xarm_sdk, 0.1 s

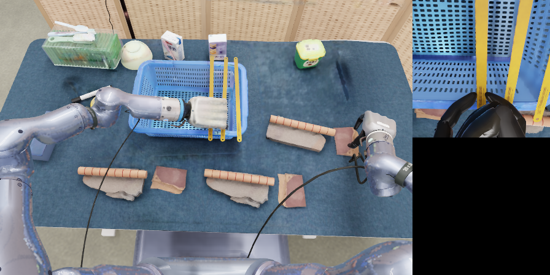R 419 -432 47, 22 45 -86, 89 -45 0, 60, tips -34 89 122, -50 136 136, -46 76 90, -56 72 72, -63 75 50. L 430 2 104, -8 0 -100, -2 -100 0, 11, tips 19 98 106, 45 110 132, 39 78 83, 46 78 64, 56 80 46. Camera 18 2 826, 46 1 -89, 0 -100 -2
right.set_servo_cartesian([419.0, -432.1, 47.0, -179.8, -30.2, 63.0])
right.set_gripper_position(526)
right.move_thumb(-33.9, 88.8, 121.6)
right.move_index(-50.2, 135.9, 136.1)
right.move_middle(-45.8, 75.7, 89.8)
right.move_ring(-56.0, 72.3, 72.1)
right.move_little(-63.4, 74.6, 50.5)
left.set_servo_cartesian([429.8, 1.7, 104.4, 179.9, 4.8, -1.4])
left.set_gripper_position(96)
left.move_thumb(19.0, 97.6, 105.6)
left.move_index(45.5, 110.0, 131.7)
left.move_middle(38.6, 78.4, 82.6)
left.move_ring(46.3, 78.4, 63.6)
left.move_little(56.4, 80.3, 46.3)

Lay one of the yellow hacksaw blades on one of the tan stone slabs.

right.set_servo_cartesian([417.8, -423.2, 51.1, -181.0, -30.1, 66.4])
right.set_gripper_position(509)
right.move_thumb(-34.0, 88.6, 121.8)
right.move_index(-50.2, 136.6, 136.1)
left.set_servo_cartesian([428.3, 1.0, 113.1, 179.8, 5.0, -1.5])
left.set_gripper_position(0)
left.move_thumb(19.0, 97.6, 105.7)
